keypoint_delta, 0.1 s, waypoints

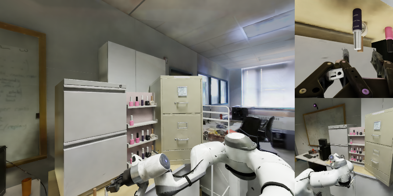R -208 467 640, -82 51 27, -32 -1 -95, 46. Camera 573, 0 -1 100, 100 1 0

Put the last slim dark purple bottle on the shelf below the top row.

R493498502499498496502499505
